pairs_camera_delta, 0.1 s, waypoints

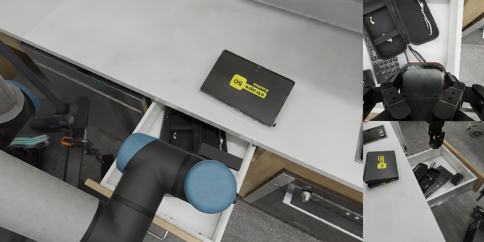R 67 172 613, 8 27 96, 92 36 -18, 70. Camera 653, 0 -45 -89

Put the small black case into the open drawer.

position x=-22 y=+47 z=-16 rotation rx=+0.0 ry=+1.4 rz=+2.6 grip=-14
